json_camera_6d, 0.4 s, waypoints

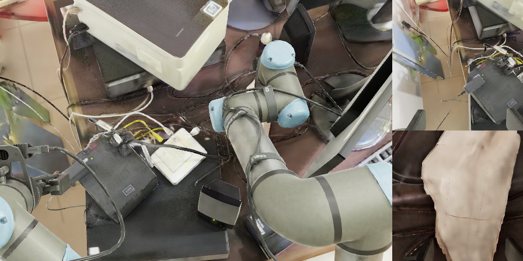R 185 -41 1554, 0 42 91, 100 5 -2, 80. L -310 93 1066, -5 -14 99, 99 -11 4, 88. Camera 1461, 0 -34 -94
{"right": {"position": [0.185, -0.041, 1.554], "rotation": [0.056, -0.906, 0.419, 0.998, 0.052, -0.021], "gripper": 0.080}, "left": {"position": [-0.310, 0.093, 1.066], "rotation": [-0.099, -0.984, -0.145, 0.994, -0.106, 0.035], "gripper": 0.088}}

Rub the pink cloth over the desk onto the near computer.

{"right": {"position": [0.185, -0.037, 1.562], "rotation": [0.056, -0.906, 0.419, 0.998, 0.051, -0.022], "gripper": 0.079}, "left": {"position": [-0.310, 0.093, 1.066], "rotation": [-0.099, -0.984, -0.146, 0.994, -0.106, 0.035], "gripper": 0.088}}
